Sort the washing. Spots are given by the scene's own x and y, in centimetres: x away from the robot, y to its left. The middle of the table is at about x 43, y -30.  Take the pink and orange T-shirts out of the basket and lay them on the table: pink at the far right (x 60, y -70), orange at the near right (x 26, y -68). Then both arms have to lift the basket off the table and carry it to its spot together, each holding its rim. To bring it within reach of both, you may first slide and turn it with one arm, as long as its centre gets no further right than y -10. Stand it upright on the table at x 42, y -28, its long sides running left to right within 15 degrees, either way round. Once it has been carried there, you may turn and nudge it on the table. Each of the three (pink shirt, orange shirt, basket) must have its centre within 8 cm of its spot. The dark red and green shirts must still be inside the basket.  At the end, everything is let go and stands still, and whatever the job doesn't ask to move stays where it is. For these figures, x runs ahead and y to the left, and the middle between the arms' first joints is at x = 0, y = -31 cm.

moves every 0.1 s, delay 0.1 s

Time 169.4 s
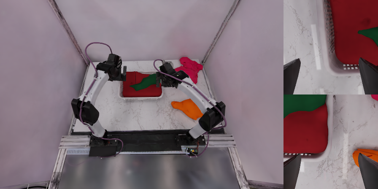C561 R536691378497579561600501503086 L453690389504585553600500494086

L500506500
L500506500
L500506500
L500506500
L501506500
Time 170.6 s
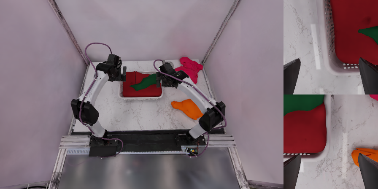C561 R536691378498579561600501503086 L453691389504585552600500494086

L501502501
hold
hold
L501502500
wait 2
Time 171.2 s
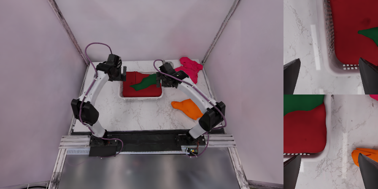C561 R536691378498579561600501503086 L453691389504585552600500494086

hold
hold
hold
hold
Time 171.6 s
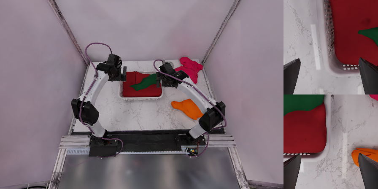C561 R536691378498579561600501503086 L453691389504585552600500494086

hold
hold
hold
hold
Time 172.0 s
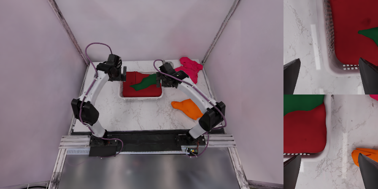C561 R536691378498579561600501503086 L453691389504585552600500494086

hold
hold
hold
hold
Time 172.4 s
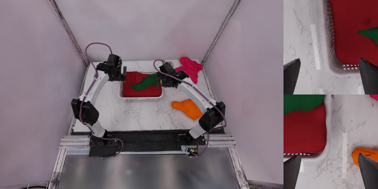C561 R536691378498579561600501503086 L453691389504585552600500494086

done
